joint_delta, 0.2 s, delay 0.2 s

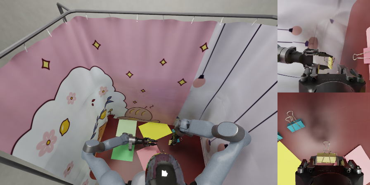R joints 68 59 -128 104 -99 24 33, 407 -175 116, -6 21 -98, -96 24 12, 49. L joints -4 -46 81 -80 44 -41 -47, 393 -41 131, -6 -100 0, -16 1 -99, 49. Camera -64 76 1301, 67 4 -74, 4 -100 -2

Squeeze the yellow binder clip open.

R500508539534559521461487 L500500500500500500500502
